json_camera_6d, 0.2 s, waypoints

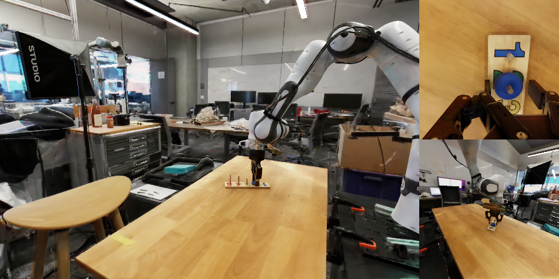R 224 207 1038, -1 98 19, -1 19 -98, 55. Camera 432, 1 -98 -20
{"arm": {"position": [0.224, 0.207, 1.038], "rotation": [1.000, 0.009, -0.008, -0.010, 0.189, -0.982], "gripper": 0.055}}

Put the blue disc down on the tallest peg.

{"arm": {"position": [0.224, 0.208, 1.038], "rotation": [1.000, 0.014, -0.008, -0.010, 0.197, -0.980], "gripper": 0.055}}
